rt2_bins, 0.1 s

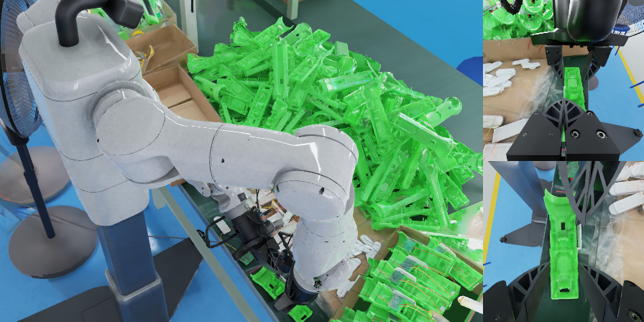R 236 -351 22, -3 26 -97, 99 14 0, 40. L 244 -273 48, 15 -73 -67, -98 -19 -1, 0. Camera -205 -829 1141, 37 59 -71, 85 -53 0

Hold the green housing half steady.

0 128 128 128 128 128 128 255 128 128 127 128 128 128 255
